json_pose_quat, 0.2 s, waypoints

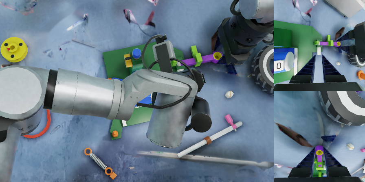R 487 -256 18, -1 7 -100, -98 -20 -1, 30. L 411 -138 62, 52 -20 -83, 19 -92 34, 24. Camera 155 -2 858, 27 -3 -96, -1 -100 3
{"right": {"position": [0.487, -0.256, 0.018], "rotation": [0.025, -0.775, 0.630, 0.027], "gripper": 0.030}, "left": {"position": [0.411, -0.138, 0.062], "rotation": [0.141, 0.946, 0.139, 0.255], "gripper": 0.024}}

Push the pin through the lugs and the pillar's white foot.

{"right": {"position": [0.487, -0.257, 0.014], "rotation": [0.021, -0.776, 0.631, 0.023], "gripper": 0.020}, "left": {"gripper": 0.023}}
